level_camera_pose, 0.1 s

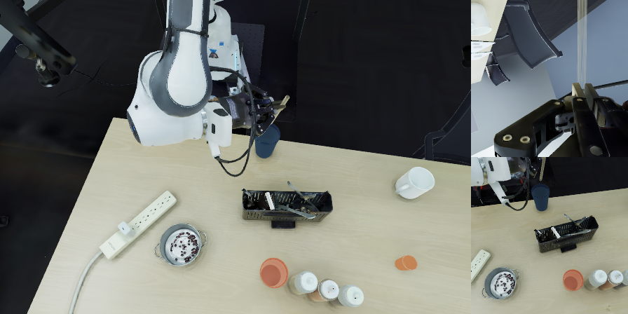R 105 554 429, 88 29 37, -28 -32 91, 8. Camera 893, 0 89 46, 100 0 0
R526638357588529537472468591008

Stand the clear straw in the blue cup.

R526651356588530537473468591000
